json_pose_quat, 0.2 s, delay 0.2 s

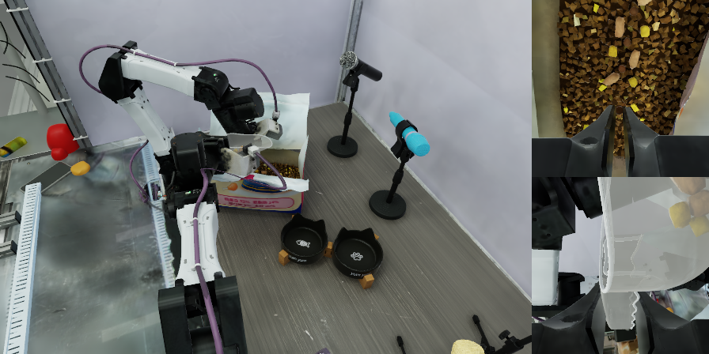R 84 117 315, 46 87 -19, 4 -23 -97, 26. L 198 186 150, 37 -11 -92, -29 -96 -1, 6. Camera 8 -529 843, 24 65 -72, 94 -34 0
{"right": {"position": [0.084, 0.117, 0.315], "rotation": [0.606, -0.759, 0.134, -0.198], "gripper": 0.026}, "left": {"position": [0.198, 0.186, 0.150], "rotation": [0.025, 0.970, -0.144, 0.195], "gripper": 0.006}}

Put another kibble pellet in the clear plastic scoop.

{"right": {"rotation": [0.606, -0.758, 0.134, -0.198], "gripper": 0.000}, "left": {"position": [0.199, 0.184, 0.157], "rotation": [0.032, 0.967, -0.149, 0.203], "gripper": 0.000}}
